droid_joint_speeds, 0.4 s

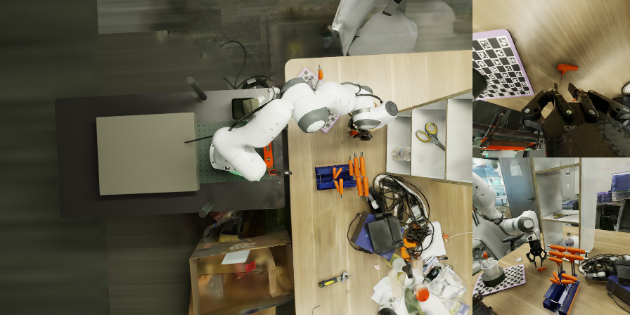R joints 45 54 -34 -101 22 129 138, 561 97 64, -23 -24 -94, 69 -72 1, 30. Camera 44 -2 1996, -4 -1 -100, 100 -1 -4

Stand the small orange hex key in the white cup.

[-0.03, 0.21, -0.02, 0.31, -0.03, -0.29, 0.15, 0.63]
